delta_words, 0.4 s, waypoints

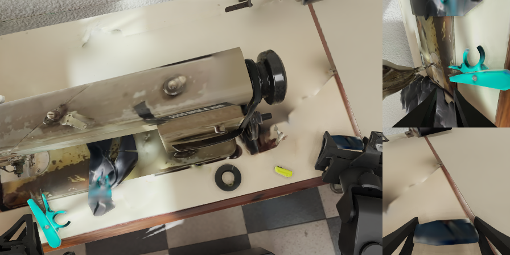R 310 642 143, 12 51 85, 99 1 -15, 74. L -296 620 -19, -11 59 80, 4 81 -59, 22. Camera 677, 0 97 25, 100 0 0

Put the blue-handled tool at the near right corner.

R left 2 down 14 tipaway 0 close 41 L right 1 open 1
